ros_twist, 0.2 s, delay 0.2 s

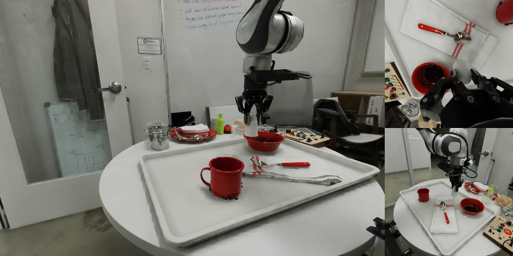R 598 -10 151, 2 0 -100, 27 96 1, 36. Camera 124 483 300, 86 -45 -25, -47 -88 -3

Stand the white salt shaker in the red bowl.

twist: {linear: {x: 0.041, y: -0.099, z: -0.007}, angular: {x: -0.02, y: -0.02, z: 0.14}}
gripper: {position: 0.000}
